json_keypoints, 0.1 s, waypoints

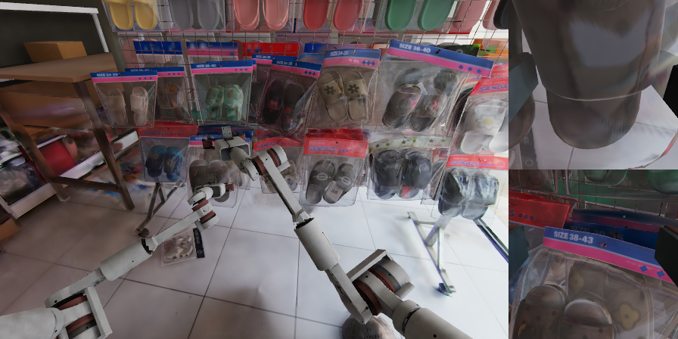R 815 129 688, 92 37 -14, 38 -93 0, 77. L 825 150 455, 85 -4 -53, 1 -100 9, 70. Base. Camera 108 1 1015, 83 1 -55, 1 -100 0
{"right": {"points": [705.3, 84.0, 705.1, 797.0, 173.6, 687.6, 833.6, 83.7, 688.0]}, "left": {"points": [722.9, 154.7, 518.3, 825.5, 105.4, 459.1, 824.3, 195.2, 451.1]}, "base": [0.0, 0.0, 0.000]}

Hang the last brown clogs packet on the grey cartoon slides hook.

{"right": {"points": [705.2, 84.0, 705.0, 796.7, 174.1, 687.4, 833.7, 83.2, 687.9]}, "left": {"points": [724.8, 154.7, 517.9, 827.2, 125.5, 457.2, 826.5, 175.1, 452.6]}}
